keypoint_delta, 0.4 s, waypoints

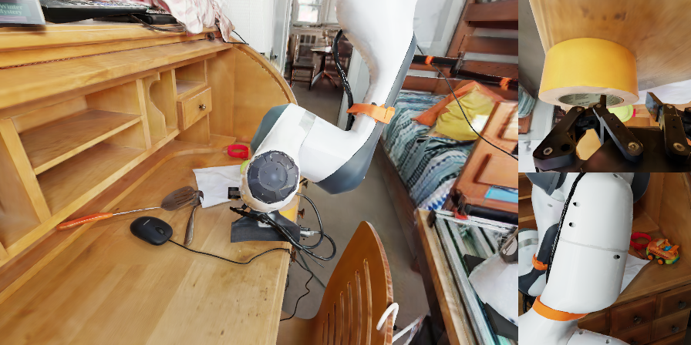R 17 396 563, -3 64 77, -100 0 -4, 53. Camera 443, 3 50 87, 100 -6 0

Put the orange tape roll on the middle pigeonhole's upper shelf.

R500500499460500499540500502
